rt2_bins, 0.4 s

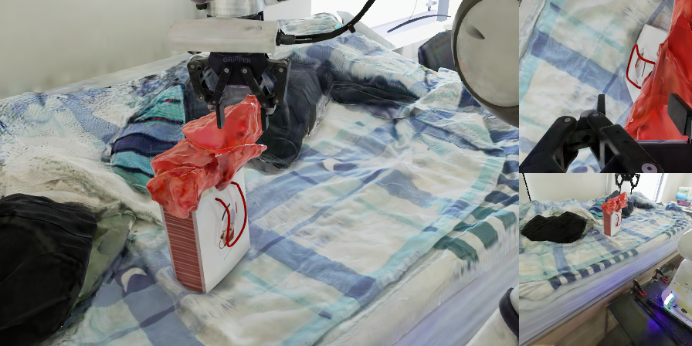R 523 -33 278, 2 -8 -100, 76 65 -3, 60. Camera -178 460 652, 71 -53 -47, -60 -80 0

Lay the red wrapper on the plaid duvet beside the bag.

0 139 125 127 133 129 114 108
